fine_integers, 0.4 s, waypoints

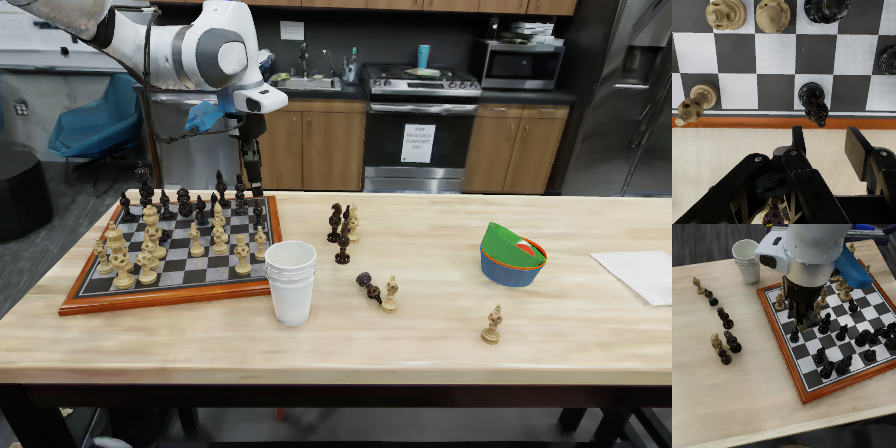R 671 -149 117, 3 -8 -100, 92 39 -1, 36. Camera -66 -458 481, 85 16 -49, 20 -98 3
67149,-14873,11726,16926,25676,-788,3584

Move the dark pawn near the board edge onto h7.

67413,-14742,11532,17303,26265,49,3635
